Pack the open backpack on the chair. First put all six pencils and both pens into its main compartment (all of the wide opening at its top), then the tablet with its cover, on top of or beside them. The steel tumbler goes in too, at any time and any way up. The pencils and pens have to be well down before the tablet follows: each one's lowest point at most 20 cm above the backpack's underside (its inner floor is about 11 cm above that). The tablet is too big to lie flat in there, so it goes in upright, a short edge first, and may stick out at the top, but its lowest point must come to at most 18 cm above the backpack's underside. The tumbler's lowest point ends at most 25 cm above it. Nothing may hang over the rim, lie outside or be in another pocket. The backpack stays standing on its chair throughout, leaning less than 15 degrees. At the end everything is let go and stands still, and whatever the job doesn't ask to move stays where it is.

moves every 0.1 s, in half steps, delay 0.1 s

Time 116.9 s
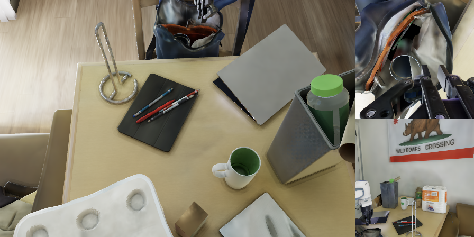C562 R517708460494600495545498411019e517566549

R451502419493488519500
R446516413495490519500
R442526405497490518500
R436532397498488517500
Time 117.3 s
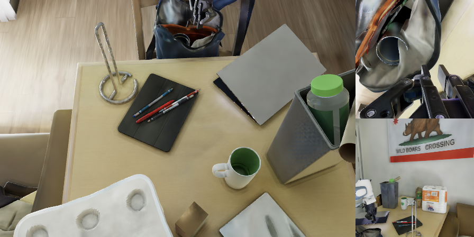C562 R514707451489599489550496413019e518567546

R429536392498488517500
R428540391499488514500
R431542391499490511500
R447538411500492510500
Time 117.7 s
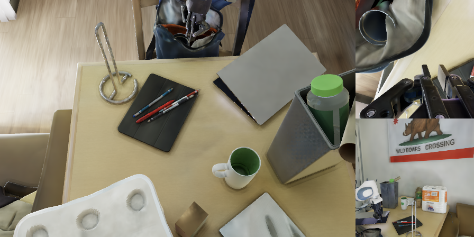C562 R506709439484598486553497415019e521571537

R450540412500492510500
R452540407499492508500
R447542398499490508500
R454538416501492507500
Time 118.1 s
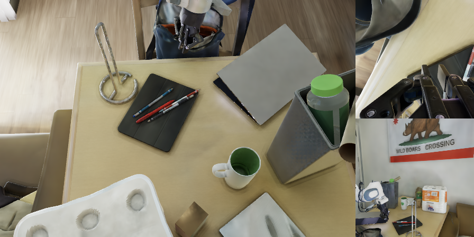C562 R501712430481597485555498417019e522576529

R451540413501492507500
R453542412501492507500
R452542410501492507500
R454540416502492506500
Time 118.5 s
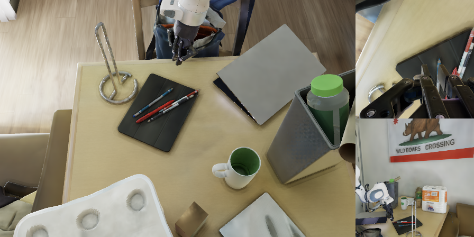C562 R495714418479596482557498418019e522582521

R460546429501492507500
R467546442501490507500
R473546452501490507500
R476544458501490507500
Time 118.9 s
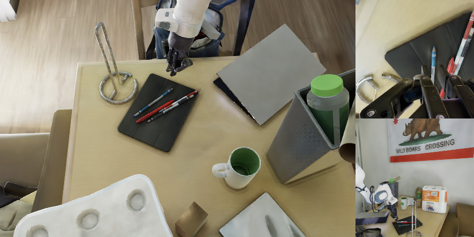C562 R491718410476595480559498420019e522588515

R477540462501492504500
R476536465501492504500
R476532468501492504500
R477532469501492504500
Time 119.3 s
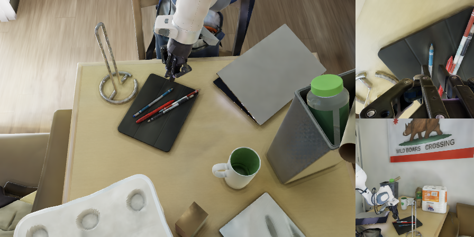C562 R489721407475595479561499421019e522591512

R479532471501492504500
R481530474501492504500
R483528480501494504500
R484524484503494503500
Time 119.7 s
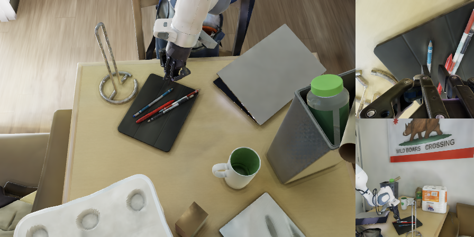C562 R488722405475594478562499422019e522593511

R486522486503496503500
R486520486503496503500
R484520487503496503500
R485518489
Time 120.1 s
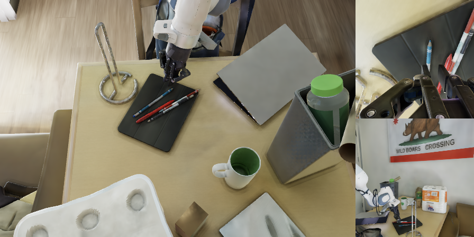C562 R488723404474594478563499422019e522594510

R488514492
R493508495
hold
R503496500
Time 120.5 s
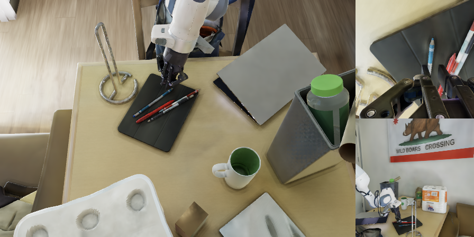C562 R486725402474594478564500423019e521597508

R503494503
R502494506
R501496507
R501496507
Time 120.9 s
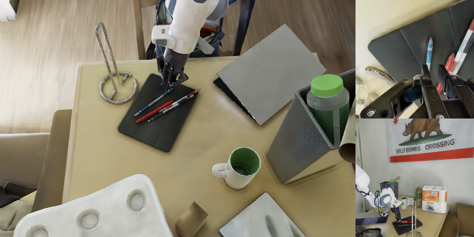C562 R486725402474594478564500423019e521597508

R501496507
R501496507
R502496506
R502496506
R502496506
R501496504
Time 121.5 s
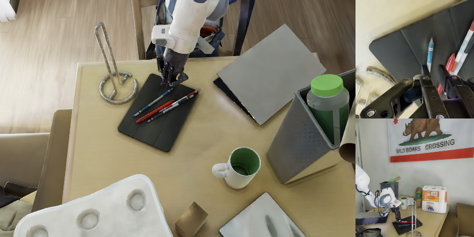C562 R486725402473594478564500423019e521597508

R501498504
R502500506
R501502504
hold
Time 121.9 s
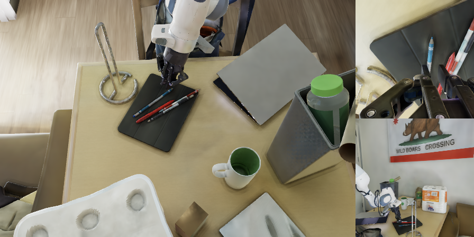C562 R486725402474594478564500423019e521596508

hold
hold
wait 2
R506516501
R510528502
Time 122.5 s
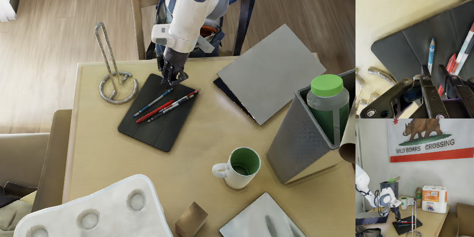C562 R486725403474594479564501423019e521596508

R513538503
R512540498
R505534493
R501534489
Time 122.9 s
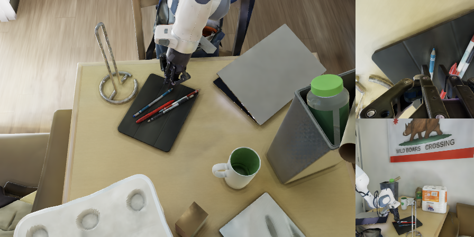C562 R488728405474594480564501423019e522597508

R497532487
R496532485
R496526485
R497526484
